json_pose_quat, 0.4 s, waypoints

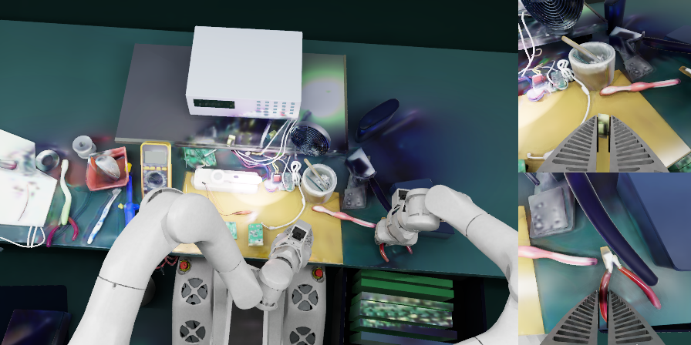R 424 -379 35, 5 -1 -100, -9 -100 0, 12. L 445 -150 53, 63 -30 -72, -44 -90 -1, 16. Camera 58 -17 1316, 40 0 -92, 5 -100 2
{"right": {"position": [0.424, -0.379, 0.035], "rotation": [0.002, 0.999, -0.047, 0.024], "gripper": 0.012}, "left": {"position": [0.445, -0.150, 0.053], "rotation": [0.080, 0.903, -0.210, 0.366], "gripper": 0.016}}

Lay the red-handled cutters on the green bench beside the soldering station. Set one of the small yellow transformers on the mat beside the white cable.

{"right": {"position": [0.426, -0.382, 0.028], "rotation": [0.002, 0.999, -0.046, 0.026], "gripper": 0.000}, "left": {"position": [0.439, -0.150, 0.035], "rotation": [0.081, 0.903, -0.209, 0.365], "gripper": 0.000}}
